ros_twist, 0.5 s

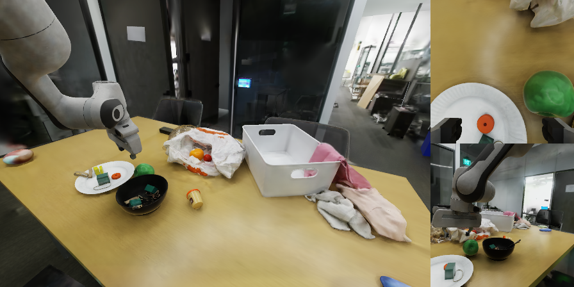R 545 261 124, 9 7 -99, -27 -96 -9, 77. Camera 102 -313 477, 83 33 -45, 37 -93 0

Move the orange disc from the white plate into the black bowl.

twist: {linear: {x: -0.047, y: 0.065, z: -0.034}, angular: {x: -0.05, y: 0.10, z: 0.02}}
gripper: {position: 0.078}
